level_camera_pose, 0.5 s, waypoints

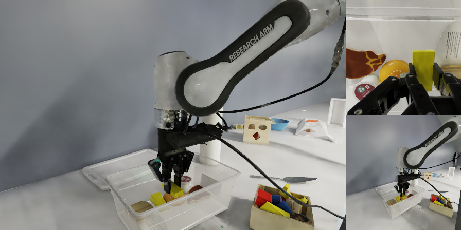R 4 293 501, 2 100 2, -80 3 -60, 28. Camera 381, 0 19 98, 100 -2 0
R501573375502600502420503440028

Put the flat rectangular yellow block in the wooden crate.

R519552376491599506436499423000
